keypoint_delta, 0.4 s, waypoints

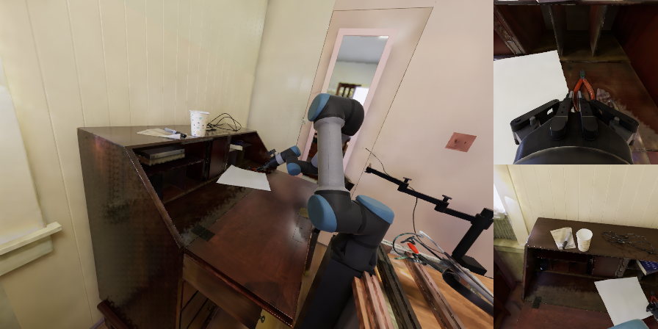R 161 402 1133, -67 67 32, 43 0 90, 9. Camera 422, 6 32 95, 98 -17 0

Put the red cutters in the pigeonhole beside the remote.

R476413387503500507496501491
